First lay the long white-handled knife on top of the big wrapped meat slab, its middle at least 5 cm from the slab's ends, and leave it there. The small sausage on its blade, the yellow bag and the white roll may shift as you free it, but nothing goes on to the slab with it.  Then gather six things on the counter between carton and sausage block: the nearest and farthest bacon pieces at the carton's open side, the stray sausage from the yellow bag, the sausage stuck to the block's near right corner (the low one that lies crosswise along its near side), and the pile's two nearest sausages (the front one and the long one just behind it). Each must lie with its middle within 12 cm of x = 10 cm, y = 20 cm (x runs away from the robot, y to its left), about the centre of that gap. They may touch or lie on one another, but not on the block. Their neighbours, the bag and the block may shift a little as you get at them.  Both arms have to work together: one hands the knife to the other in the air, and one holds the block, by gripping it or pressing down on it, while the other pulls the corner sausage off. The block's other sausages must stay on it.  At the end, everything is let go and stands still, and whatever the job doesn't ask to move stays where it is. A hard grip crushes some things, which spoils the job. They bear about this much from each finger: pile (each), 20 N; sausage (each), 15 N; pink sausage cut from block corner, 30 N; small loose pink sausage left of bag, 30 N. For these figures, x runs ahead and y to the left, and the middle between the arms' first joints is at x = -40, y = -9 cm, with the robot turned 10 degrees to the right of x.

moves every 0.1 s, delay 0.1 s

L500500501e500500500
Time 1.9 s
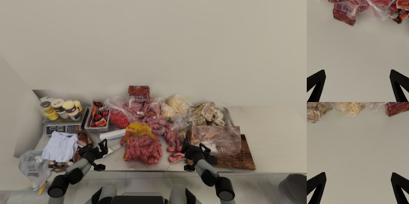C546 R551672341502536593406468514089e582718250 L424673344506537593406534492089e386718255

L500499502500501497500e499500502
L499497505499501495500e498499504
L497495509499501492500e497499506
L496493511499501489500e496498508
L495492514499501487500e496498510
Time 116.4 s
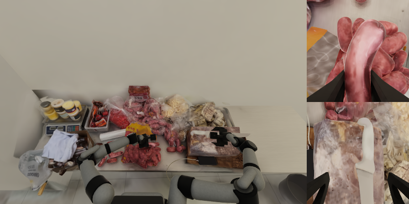C546 R603723376460578547510452587080e586659279 L483762381537592510510507401032e406689322

L429498513501502502500
L426500513501501503500
L426501511500501503500
L428499512500502502500
L429499512
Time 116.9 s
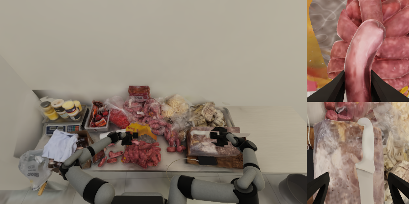C546 R603723376460578547510452587080e586659279 L450762387535593508504507400032e394681311

L429500513501501502500
L430503510500502502500
L444522507e494519498
L457539505500500501500e498530504
L482559496
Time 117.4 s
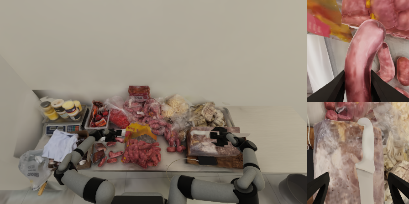C546 R603723376460578547510452587080e586659279 L418765395533594510502510400032e390684307

L498564494
L506552499
L506540503
L500529505
L499525502
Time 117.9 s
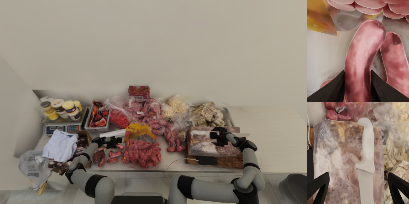C546 R603723376460578547510452587080e586659279 L415792393533594506501506400032e394699311

L501515501
L501507501
L499501503
L497498504
L498498503501500501514
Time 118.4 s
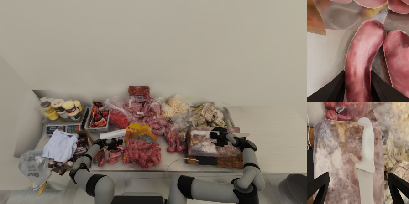C546 R603723376460578547510452587080e586659279 L416798393533594506501506400032e396704313

L498498503501501501514
L498498503501500500509
L499498502
L499498502
hold
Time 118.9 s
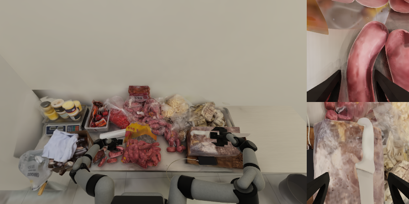C546 R603723376460578547510452587080e586659279 L415798393533594506500507400045e396703313

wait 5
L499496500
L499492500
L499484499
L502477499
L501460498
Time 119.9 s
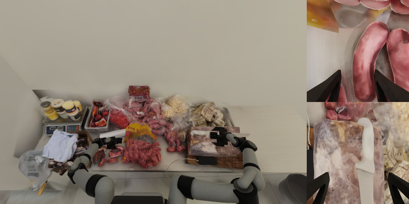C546 R603723376460578547510452587080e586659279 L415792395533594508501509400045e394700312

L499446497
L490439490500501503500
L483442481501501506500
L471463461502501509500
L463478449503502511500
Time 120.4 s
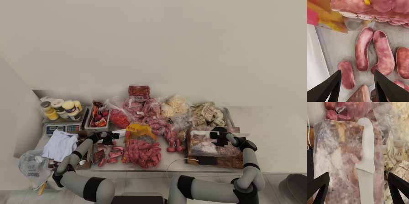C546 R603723376460578547510452587080e586659279 L412766390529595510497511401045e388682302

L458488443503502512500
L458487445504503513500
L462484447505504513500
L462484446505503512500
L461487445504503512500
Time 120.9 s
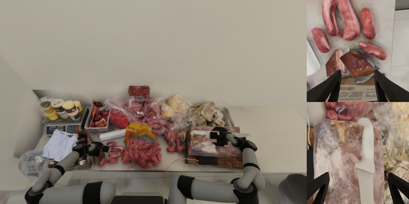C546 R603723376460578547510452587080e586659279 L393758364510598516489518402045e384663278

L461487445504503513500
L460491448505504513508
L458494449505504513508
L454501450505503514515
L454504453506504514512
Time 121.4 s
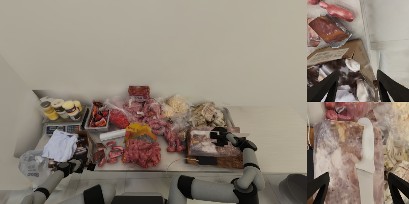C546 R603723376460578547510452587080e586659279 L371753339488596527476523406055e389652257

L455508457505504513518
L453510457504503513513e507492498
L465510467502502510511e503494503
L477509475500501507505
L490503490501501504500
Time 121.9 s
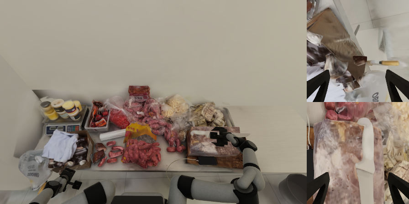C546 R603723376460578547510452587080e586659279 L350756321472589537465526410078e393649252

L497503494
L500503495
L500503496
L500503496
L500503496
L500502497
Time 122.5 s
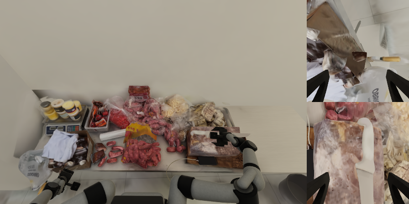C546 R603723376460578547510452587080e586659279 L349756320470587538463526411079e393649252

hold
hold
hold
hold
hold
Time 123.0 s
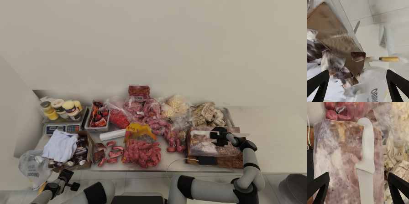C546 R603723376460578547510452587080e586659279 L348757320470587538464526411079e393649252

hold
hold
hold
hold
hold
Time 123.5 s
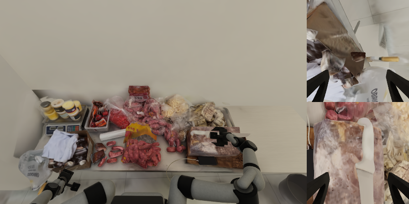C546 R603723376460578547510452587080e586659279 L348757320470587538464526411079e393649252

hold
hold
hold
hold
hold
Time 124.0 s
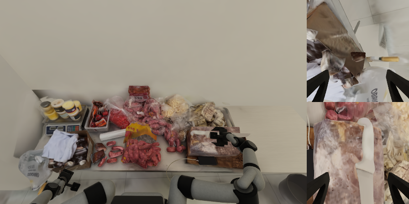C546 R603723376460578547510452587080e586659279 L348757320470587538464526411079e393649252

done
